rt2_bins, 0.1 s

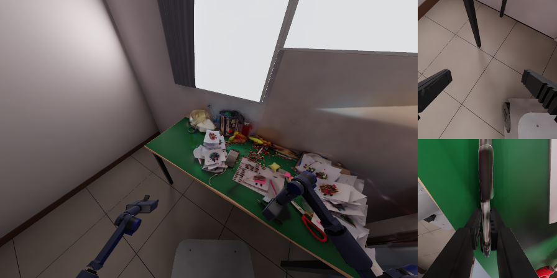R 373 -308 21, 0 0 -100, 62 -78 0, 10. L 463 437 -138, 56 1 -83, 1 -100 0, 82. Base. Camera 176 0 746, 72 3 -69, 2 -100 -2

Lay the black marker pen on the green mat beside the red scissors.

0 129 128 127 128 128 127 242 128 128 128 128 128 128 0 128 128 128
